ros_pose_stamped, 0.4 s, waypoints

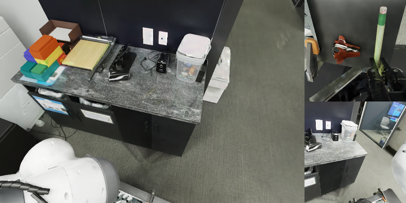R 230 293 78, 34 -22 -91, -4 97 -25, 7. Camera 237 -153 1017, 53 22 -82, 39 -92 0
pose: {position: {x: 0.2297, y: 0.2927, z: 0.0776}, orientation: {x: -0.044, y: 0.977, z: -0.120, w: 0.170}}
gripper: {position: 0.0073}

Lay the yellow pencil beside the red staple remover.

pose: {position: {x: 0.2133, y: 0.2891, z: 0.0594}, orientation: {x: -0.044, y: 0.978, z: -0.118, w: 0.166}}
gripper: {position: 0.0005}
